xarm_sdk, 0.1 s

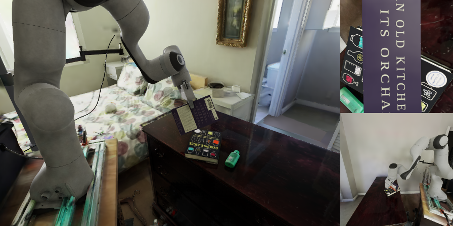R 516 202 188, 23 -38 -90, 18 92 -34, 25. Camera 246 -538 557, 19 87 -46, 97 -24 -5
arm.set_servo_cartesian([515.7, 202.2, 187.7, -159.2, 16.1, 175.2])
arm.set_gripper_position(275)

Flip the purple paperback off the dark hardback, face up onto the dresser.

arm.set_servo_cartesian([513.2, 213.7, 190.2, -164.7, 16.9, 165.6])
arm.set_gripper_position(227)
